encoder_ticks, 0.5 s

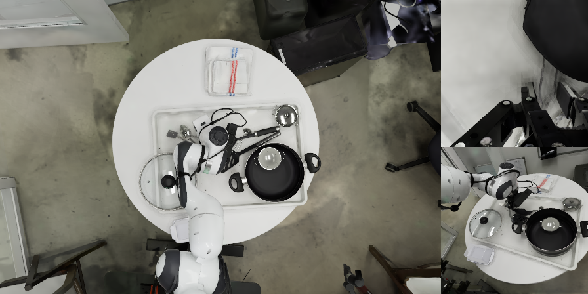R joints -16 89 20 -48 -11 133 -86, 743 -30 17, 3 21 -98, -98 18 1, 29. Camera 650 -115 1526, 4 0 -100, 8 -100 0
1865,3056,2277,1505,1929,3567,1066,29

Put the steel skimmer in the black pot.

1864,3052,2272,1495,1929,3574,1068,0
